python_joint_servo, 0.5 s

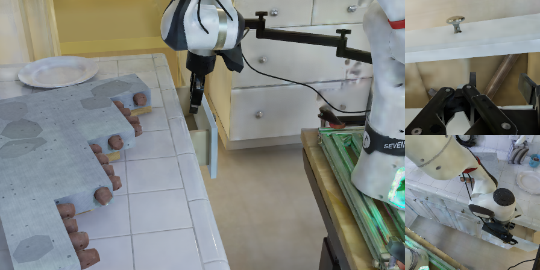R joints 12 26 -45 -138 54 162 -77, 397 -336 -50, 13 -14 -98, 6 99 -13, 57. Camera 449 866 569, -5 -86 -51, -100 6 0
arm.servo_j([0.210, 0.457, -0.782, -2.406, 0.950, 2.825, -1.340])
arm.gripper.move(0.057)

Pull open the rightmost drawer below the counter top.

arm.servo_j([0.101, 0.553, -0.681, -2.364, 1.072, 2.831, -1.456])
